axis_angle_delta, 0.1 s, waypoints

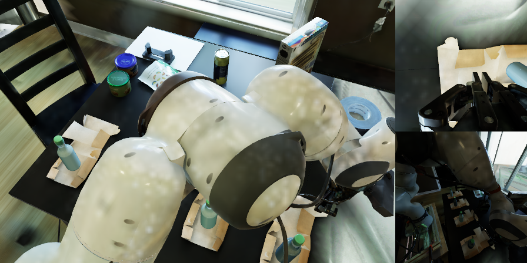R 414 -421 113, -10 16 -98, -98 16 13, 10. Camera 0 -175 955, 56 14 -81, 24 -97 0

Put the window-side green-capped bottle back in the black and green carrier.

position: -1.8 1.5 9.9; rotation: 0.93 -0.15 -0.32 0.9; gripper: 4.0
